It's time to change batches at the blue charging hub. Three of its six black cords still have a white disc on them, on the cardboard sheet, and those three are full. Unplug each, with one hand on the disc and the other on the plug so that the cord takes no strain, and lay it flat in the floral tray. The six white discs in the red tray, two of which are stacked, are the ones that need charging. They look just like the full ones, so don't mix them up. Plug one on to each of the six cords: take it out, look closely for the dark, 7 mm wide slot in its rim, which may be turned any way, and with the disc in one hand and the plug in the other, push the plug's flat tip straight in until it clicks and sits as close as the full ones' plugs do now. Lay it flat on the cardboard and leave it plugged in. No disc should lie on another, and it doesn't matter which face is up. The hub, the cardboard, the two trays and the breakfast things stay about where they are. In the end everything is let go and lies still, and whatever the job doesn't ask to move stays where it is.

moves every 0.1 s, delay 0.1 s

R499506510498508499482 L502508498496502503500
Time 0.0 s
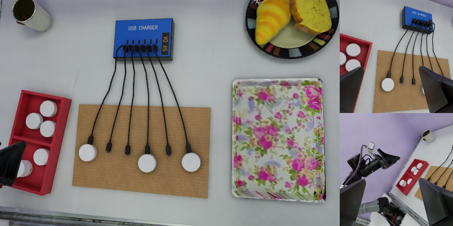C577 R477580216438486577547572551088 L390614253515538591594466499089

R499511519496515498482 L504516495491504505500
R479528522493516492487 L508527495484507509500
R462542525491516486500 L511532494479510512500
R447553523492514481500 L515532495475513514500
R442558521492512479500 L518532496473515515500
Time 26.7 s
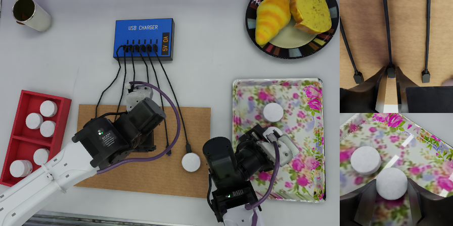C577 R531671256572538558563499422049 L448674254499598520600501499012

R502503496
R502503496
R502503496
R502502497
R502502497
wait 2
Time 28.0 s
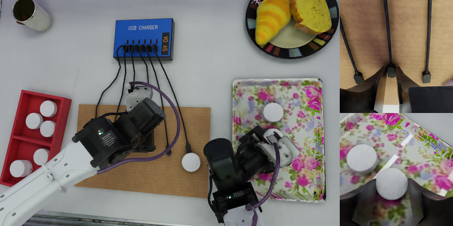C577 R532672255572538558563499422074 L448674254499598520600501499041

R501493497 L500493499
R501485495501500500500 L499487498501499499500
R501476493502500500500 L498480497501498499500
R494469487503497500500 L505472495503494498500
R487468480503495499500 L513464494505490498500
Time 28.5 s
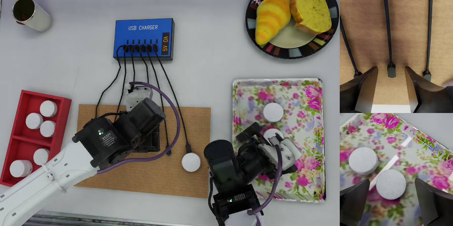C577 R532666255572537559563502422075 L448674254498598519600502500043

R470475470502488498500 L537460495510487496500
R456481463502483496500 L559457496514485494500
R442487461503477497500 L574470494514488492500
R435490463505474497500 L573493490511490494500
R428493467506472499500 L549512490505494499500
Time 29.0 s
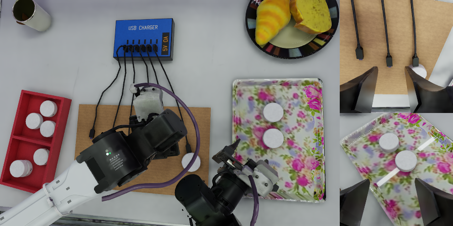C577 R510658245551534579583507444075 L469661252505594534599490511043

R423494470506470500500 L530515494502496501500
R424496475506471502500 L513505498501498501500
R421497480506471505500 L510494499
R441500492506479504500 L507491499
R458504500505485502500 L505493498
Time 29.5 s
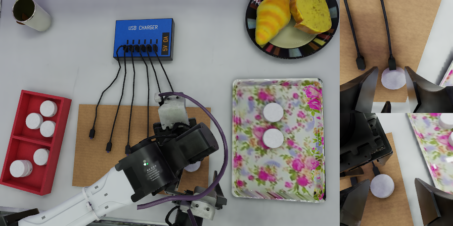C577 R480659237514530594598510482075 L476667251503594535599492513042

R485510506502493498500 L504493498
R499513506499497496500 L504495498
R502508505499499497500 L503498497
R501504503 L501501497
R497501500 L500502498
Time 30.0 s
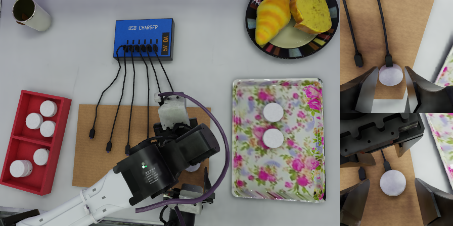C577 R479663239512528595599507486075 L477665250504593536599490514042

R498500499 L499503500
L499503501
L499502501
hold
hold
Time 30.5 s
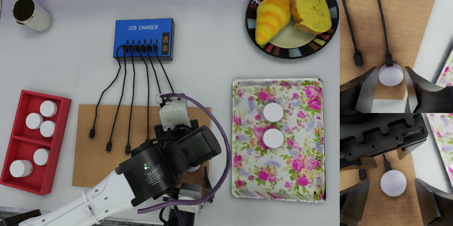C577 R478663239511529595599506487075 L477665250503593535599491514042

hold
hold
hold
R498501502500500501490 L498502502500498500500
R497502504500501501490 L497504503500495500500
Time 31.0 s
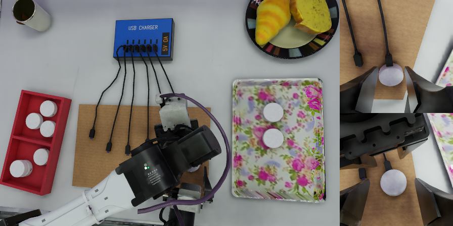C577 R478664238511529595599506487073 L477665250503593535599491514042

R496508506500501500493 L496510504499494501500
R497512508499502498500 L496514503499494501500
R497512508499502498500 L496516502499495502500
R496509508499502498500 L497515502499497502500
R494505507 L497513502499498502500
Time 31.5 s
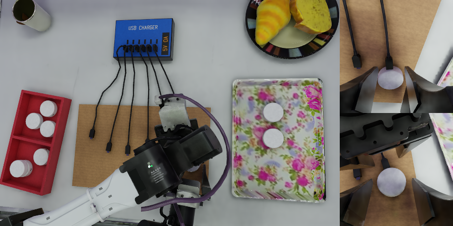C577 R479668239513531594599501486065 L477668250501594535598492518042

R494505507500501500500 L497513502
R494504507 L498512502
R495503507500501500500 L498510502499499501500
R497504506500501499500 L498510502
R497503505 L498510502
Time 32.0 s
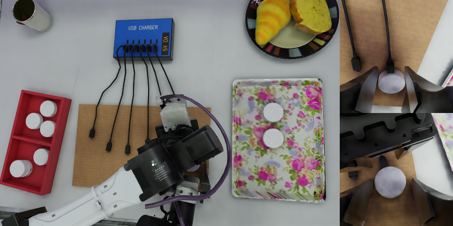C577 R479671240514532594599499486065 L476671250499594534598494518042

R496501504 L498508502
R496499504 L498506503
R496499504 L499506503
R496499504 L499506503
R496499504 L498506502
